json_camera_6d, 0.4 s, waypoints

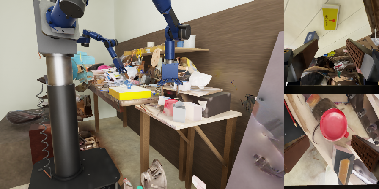R 154 -3 942, 8 89 45, 99 -4 -10, 74. L -129 -138 1425, 49 87 2, 27 -17 95, 54. Camera 261, 0 -98 -18
{"right": {"position": [0.154, -0.003, 0.942], "rotation": [0.072, -0.453, 0.888, 0.994, -0.036, -0.099], "gripper": 0.074}, "left": {"position": [-0.129, -0.138, 1.425], "rotation": [-0.826, 0.464, 0.319, 0.270, -0.171, 0.948], "gripper": 0.054}}

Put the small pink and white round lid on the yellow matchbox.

{"right": {"position": [0.154, -0.003, 0.942], "rotation": [0.073, -0.453, 0.888, 0.994, -0.036, -0.100], "gripper": 0.075}, "left": {"position": [-0.128, -0.179, 1.418], "rotation": [-0.825, 0.466, 0.320, 0.270, -0.173, 0.947], "gripper": 0.056}}
